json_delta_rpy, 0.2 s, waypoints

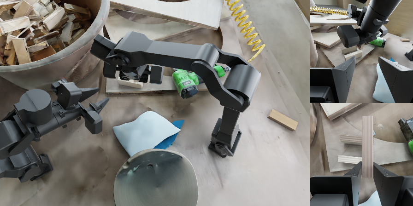R 261 -40 106, 35 -7 -93, -24 -97 -2, 14. L 164 69 172, 54 -76 -36, -78 -61 11, 45. Camera -105 -52 715, 38 -6 -92, -12 -99 2

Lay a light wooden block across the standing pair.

{"right": {"position": {"x": 0.2, "y": -0.2, "z": -0.9}, "rotation": {"roll": -0.6, "pitch": 0.5, "yaw": -4.8}, "grip": 0.00}, "left": {"rotation": {"roll": -0.1, "pitch": -0.1, "yaw": -0.1}}}
